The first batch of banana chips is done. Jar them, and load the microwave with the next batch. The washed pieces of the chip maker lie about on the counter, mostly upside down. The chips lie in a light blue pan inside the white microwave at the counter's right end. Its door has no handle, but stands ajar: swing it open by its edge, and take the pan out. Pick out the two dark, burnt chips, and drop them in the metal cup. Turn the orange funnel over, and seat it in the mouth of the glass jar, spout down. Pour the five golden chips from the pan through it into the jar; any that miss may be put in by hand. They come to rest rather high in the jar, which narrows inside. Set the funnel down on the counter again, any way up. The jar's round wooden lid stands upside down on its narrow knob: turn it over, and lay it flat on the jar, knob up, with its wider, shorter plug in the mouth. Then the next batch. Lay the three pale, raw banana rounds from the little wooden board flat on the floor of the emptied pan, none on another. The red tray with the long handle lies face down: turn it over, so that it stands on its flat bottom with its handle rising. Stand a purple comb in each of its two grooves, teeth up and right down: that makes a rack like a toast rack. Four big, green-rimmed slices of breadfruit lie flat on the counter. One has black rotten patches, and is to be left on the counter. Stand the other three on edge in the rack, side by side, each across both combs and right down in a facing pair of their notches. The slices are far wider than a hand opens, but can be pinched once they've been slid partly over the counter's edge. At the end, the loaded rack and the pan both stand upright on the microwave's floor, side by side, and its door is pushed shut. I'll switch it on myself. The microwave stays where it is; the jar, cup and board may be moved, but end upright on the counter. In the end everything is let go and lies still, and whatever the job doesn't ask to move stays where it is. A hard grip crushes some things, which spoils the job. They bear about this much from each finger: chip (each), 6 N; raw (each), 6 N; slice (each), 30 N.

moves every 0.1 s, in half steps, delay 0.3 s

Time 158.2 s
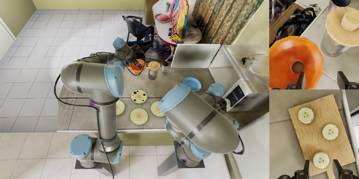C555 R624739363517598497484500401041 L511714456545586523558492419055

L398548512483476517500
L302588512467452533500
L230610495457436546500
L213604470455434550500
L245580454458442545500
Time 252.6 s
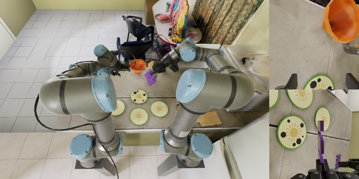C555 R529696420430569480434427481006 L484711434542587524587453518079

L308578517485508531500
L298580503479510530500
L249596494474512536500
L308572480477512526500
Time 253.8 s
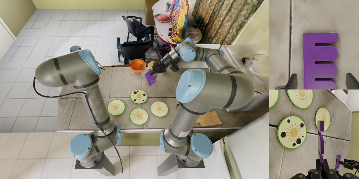C555 R529696420430569480434427481006 L402744443500600500600500509079

R702582564533496464495
R783604572540496446495
R696570543526498464495
R702560527522500462495
R698550515516500461495
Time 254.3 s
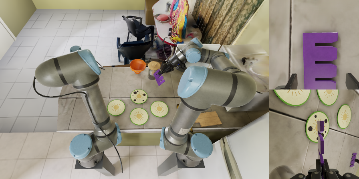C555 R553705428442580489425441471006 L402744443500600500600500509079

R706548509515500459495
R593522499506500481495
R522506499
hold
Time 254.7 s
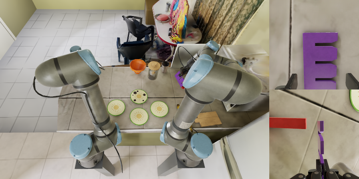C555 R593717434465594502412468464006 L402744443500600500600500509079

hold
hold
R541516510503500490495
R637548532508500470495
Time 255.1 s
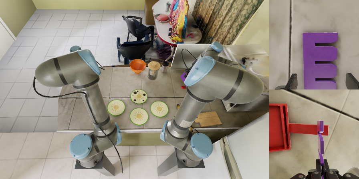C555 R601719434470595504411473463006 L402744443500600500600500509079

R726572544511502450495
R712564535509504454495
R615532513504504475495
R531508502501502494495
hold
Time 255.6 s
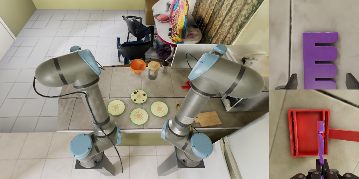C555 R626727439490599508407493463006 L402744443500600500600500509079

hold
hold
hold
R500506500501500494495
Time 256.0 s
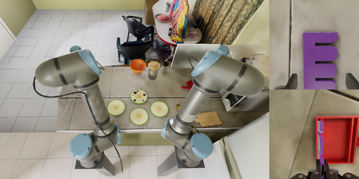C555 R635730440496599510407500464006 L402744443500600500600500509079

R501512502503502490495
R500514500503502490495
R500514500
R499514498
R497512500
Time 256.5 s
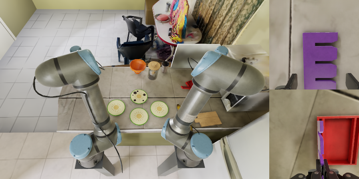C555 R636731441500599511406504465006 L402744443500600500600500509079

R498508497
R499508496
R498508494
R500508493497500500495
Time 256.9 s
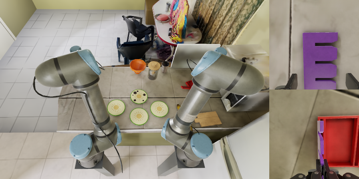C555 R636732441501599511406505466006 L402744443500600500600500509079

R499508496496500498495
R500508497493500497495
R498506501493500497494
R497506500493500497495
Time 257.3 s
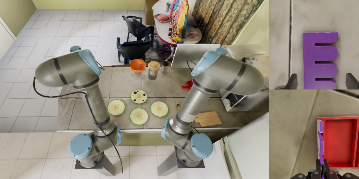C555 R636733440501599511406505466006 L402744443500600500600500509079

R496504501
R497504502494498499495
R498506501494498499495
R498506501493500497495
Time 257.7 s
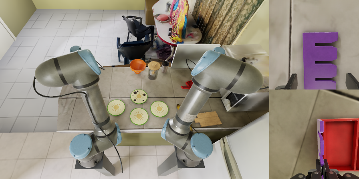C555 R636734440503600507406505466006 L402744443500600500600500509079

R497508500493500497495
R496508501493500497495
R496510501
R496512498
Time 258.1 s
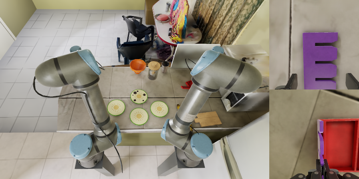C555 R636734440504600505406505465006 L402744443500600500600500509079

R496514498
R495514496
R495516496
R494518495
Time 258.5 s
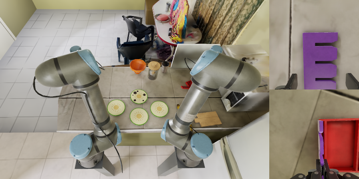C555 R636734441506600503407506465006 L402744443500600500600500509079

R495520496
R494520495
R494518495
R494518495
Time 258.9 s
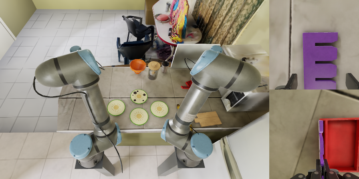C555 R637735441506600503407507465006 L402744443500600500600500509079

R500500500500500500494
R500500500
R499490498
R499494498
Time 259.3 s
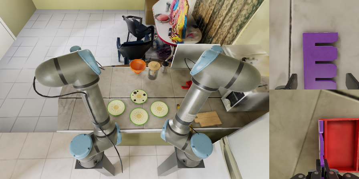C555 R636735441506600503407506465006 L402744443500600500600500509079

hold
hold
hold
R495488496507498513495
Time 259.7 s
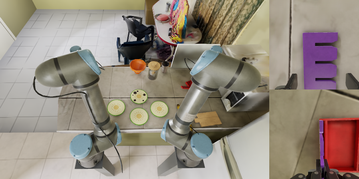C555 R637734441506600503407507465006 L402744443500600500600500509079

R488478494514498522495
R491480494513498518495
R496492498506500508495
hold
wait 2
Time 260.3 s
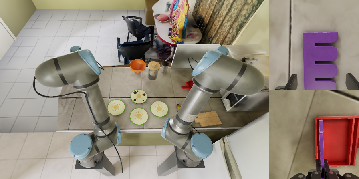C555 R635732440496600509406500465006 L402744443500600500600500509079

hold
R501506502502502496495
R502512503504504492495
R501514502504504492495
R498514501
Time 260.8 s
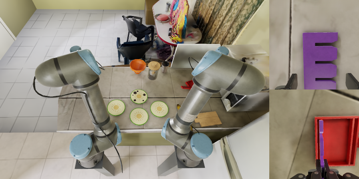C555 R635732440496599509406499465006 L402744443500600500600500509079

R497512500
R497510500
R499508496
R499506496
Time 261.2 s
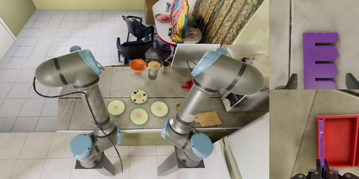C555 R636733441500599512406504466006 L402744443500600500600500509079

R501506494
R502504496
R500506497496500498495
R499506498493500497495
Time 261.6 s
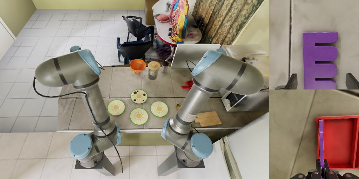C555 R635735440500599512406504466006 L402744443500600500600500509079

R497506500493500497495
R498504501494500499495
R498506501494500499495
R498506501493500497495
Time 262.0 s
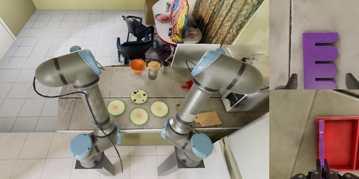C555 R636735440501600509406504466006 L402744443500600500600500509079

R498506501493500497495
R498504501494500499495
R498506501494500499495
R497506500
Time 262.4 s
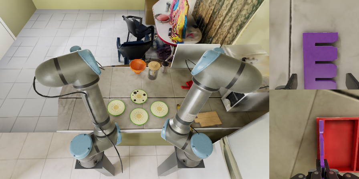C555 R636736440502600506406504466006 L402744443500600500600500509079

R498506501
R500506500
R500508500
R498506501499500498495
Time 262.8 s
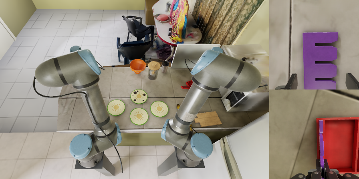C555 R636737440503600503406504466006 L402744443500600500600500509079

R497508500
R497508500
R500506500
R499506498
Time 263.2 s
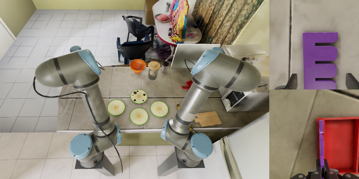C555 R636738440503600503406504466006 L402744443500600500600500509079

R499506498
R499504498
hold
hold
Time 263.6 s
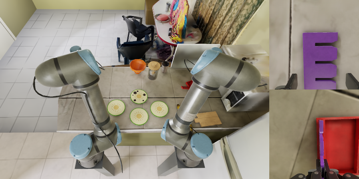C555 R636738441504600503406504466006 L402744443500600500600500509079

hold
R499502498498500501515
R500500500498500501515
R500488500500500500515
R501474502500500500505
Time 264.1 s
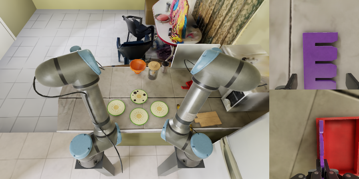C555 R635739440504600502406504466006 L402744443500600500600500509079

R500466500
R500464503
R501464502
R501472502
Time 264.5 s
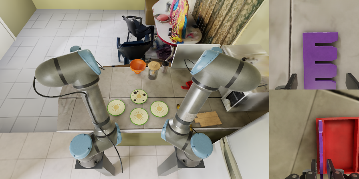C555 R635737440503600502406504466021 L402744443500600500600500509079

R500484500
R500494500
R501496502
R501496502
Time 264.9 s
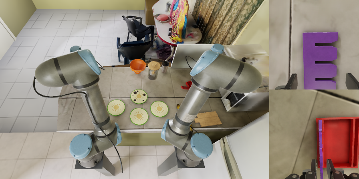C555 R635731440503600502406503466021 L402744443500600500600500509079

hold
hold
hold
hold
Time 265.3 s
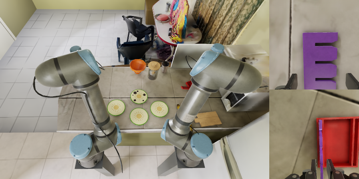C555 R635731440503600502406504466021 L402744443500600500600500509079

L500504500500500500493
L500508500500500500493
L500512500500500500493
L502512499
L500510497
L499510498
L500508500
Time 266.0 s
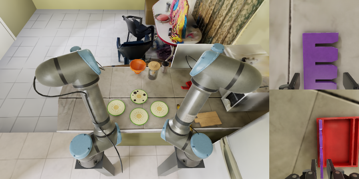C555 R635731440503600502406504466021 L402745443500600500600500509072

L500508500
L499506498
L499508498
L499508498
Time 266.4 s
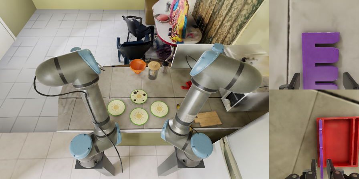C555 R635731440503600502406504466021 L402747443500600500600500509072

L500506500
L499506498
L499506498
L499506498
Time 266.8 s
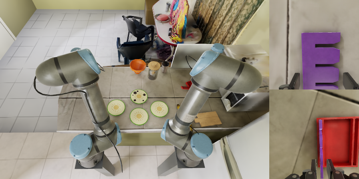C555 R635731440503600502406504466021 L402748443500600500600500509072

L500506500
L500508500
L499508498
L499504498
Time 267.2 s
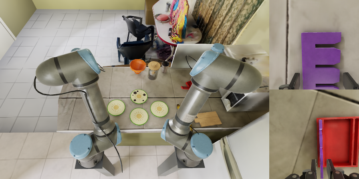C555 R635731440503600502406504466021 L402749443500600500600500509072

hold
hold
hold
hold
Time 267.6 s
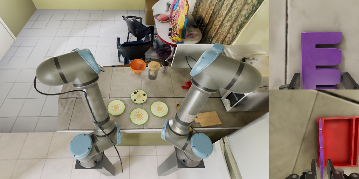C555 R635731440503600502406504466021 L402750442500600500600500509072

L500500500500500500460
L502500499500500500460
L502500499500500500460
L502500499500500500460
L502500499500500500460
L502500499500500500460
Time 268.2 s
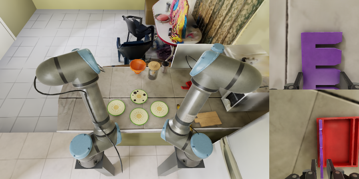C555 R635731440503600502406504466021 L402750442500600500600500509061

L500488500
L500476500
L500466500
L500472503
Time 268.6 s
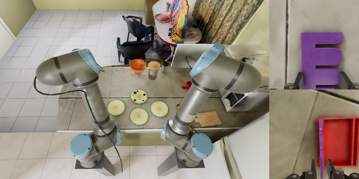C555 R635731440503600502406504466021 L402750442500600500600500509061

L500484503
L500492503
L500494503
L500496503
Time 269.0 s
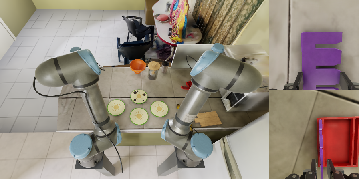C555 R635731440503600502406504466021 L402746442500600500600500509061

L500496503
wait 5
L520494503503500498490
L570478511510496490490
L643456518519490479490
L714430516527486469490
